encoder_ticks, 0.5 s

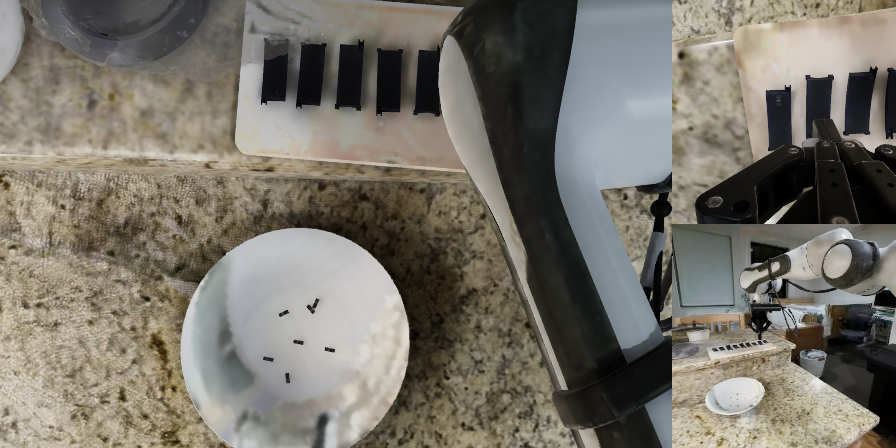R joints -1 44 10 -60 -7 104 17, 754 61 163, -1 -1 -100, 15 99 -1, 2. Camera 554 222 803, 12 1 -99, 3 -100 -1
2031,2551,2164,1365,1968,3230,2237,2

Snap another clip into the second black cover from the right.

2030,2553,2165,1369,1967,3236,2218,1
